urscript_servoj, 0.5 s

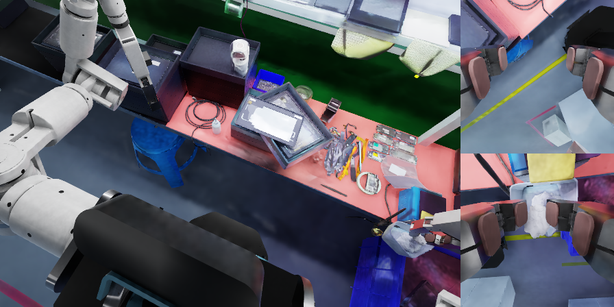R joints 138 -46 68 92 56 -121 -154, 415 -649 105, 1 0 -100, -13 -99 0, 32. L joints -150 -73 113 -106 -70 149 -23, 439 443 299, -8 -1 -100, -64 -77 6, 102. Camera 71 -46 1025, 35 16 -92, 41 -91 0
servoj([2.4011, -0.8109, 1.1911, 1.6035, 0.9846, -2.1163, -2.6929]) # right
rq_move(174) # right
servoj([-2.6215, -1.2788, 1.9699, -1.8451, -1.2190, 2.6044, -0.4076]) # left
rq_move(0) # left

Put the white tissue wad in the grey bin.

servoj([2.3093, -0.7699, 1.1359, 1.5737, 0.9831, -1.9632, -2.7158]) # right
rq_move(175) # right
